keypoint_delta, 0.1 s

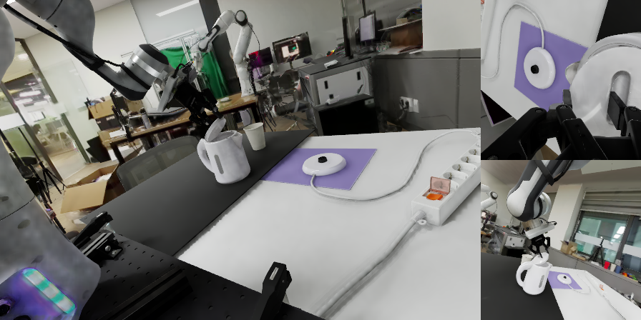R -129 150 841, 56 77 -32, -68 64 34, 42. Camera 379, -10 35 93, 96 28 0

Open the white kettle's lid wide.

R472515517524450491556456476
